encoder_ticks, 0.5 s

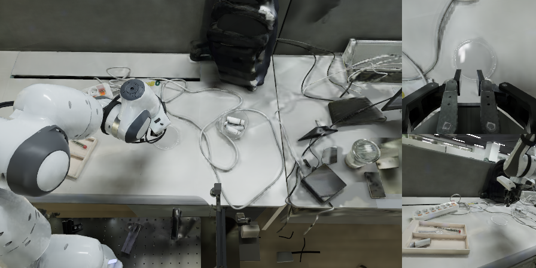R joints -1 13 -20 -142 8 167 72, 491 -215 141, 19 -13 -97, -96 17 -21, 26. Camera -40 -352 1150, 44 -1 -90, 0 -100 1
2032,2196,1823,436,2140,3947,2871,26

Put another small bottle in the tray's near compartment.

1869,2294,1897,586,2251,3898,2700,26
